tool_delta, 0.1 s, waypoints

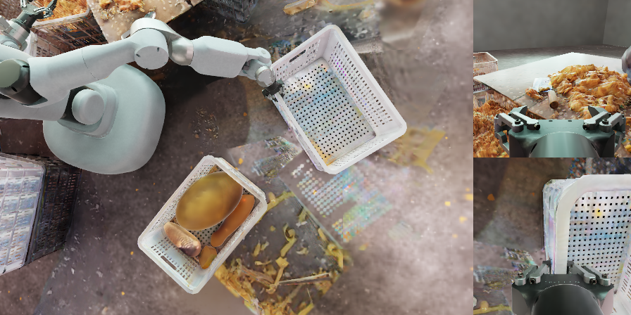R 22 1185 290, 27 94 -20, 85 -14 50, 22. L -951 999 727, 39 28 88, 92 0 -40, 102. Camera 1438, -14 99 3, 99 14 0

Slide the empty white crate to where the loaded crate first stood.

R497506497498499500478
